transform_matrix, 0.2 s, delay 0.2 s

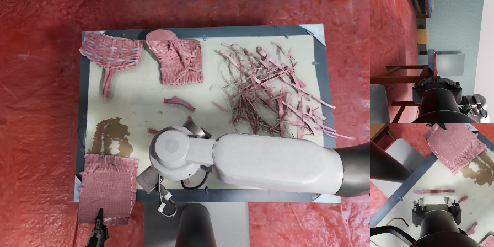R 262 63 40, -10 9 -99, 72 70 0, 68. L 100 310 2, 100 -8 1, -1 0 100, 4. Camera 300 1 698, 12 4 -99, 0 -100 -5
right matrix: -0.688 0.719 -0.098 0.262 0.713 0.695 0.094 0.063 0.136 -0.005 -0.991 0.040; gripper: 0.068
left matrix: 0.081 -0.009 0.997 0.100 0.997 -0.003 -0.081 0.310 0.004 1.000 0.009 0.002; gripper: 0.004

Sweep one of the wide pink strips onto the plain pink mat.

right matrix: -0.688 0.719 -0.096 0.262 0.713 0.695 0.095 0.063 0.135 -0.003 -0.991 0.040
left matrix: 0.052 0.040 0.998 0.048 0.999 -0.006 -0.051 0.296 0.004 0.999 -0.041 0.027; gripper: 0.000
